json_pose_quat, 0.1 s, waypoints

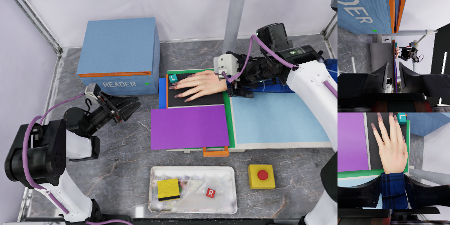R 418 -99 179, 21 69 -70, 94 5 33, 64. L 370 204 138, 71 -70 0, -1 0 100, 31. Camera -4 4 835, 43 11 -89, 6 -99 -10
{"right": {"position": [0.418, -0.099, 0.179], "rotation": [0.152, -0.589, -0.709, -0.358], "gripper": 0.064}, "left": {"position": [0.370, 0.204, 0.138], "rotation": [0.653, 0.651, 0.271, 0.277], "gripper": 0.031}}

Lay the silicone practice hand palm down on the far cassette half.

{"right": {"position": [0.422, -0.099, 0.177], "rotation": [0.155, -0.593, -0.707, -0.353], "gripper": 0.081}, "left": {"position": [0.371, 0.204, 0.139], "rotation": [0.652, 0.650, 0.275, 0.278], "gripper": 0.032}}
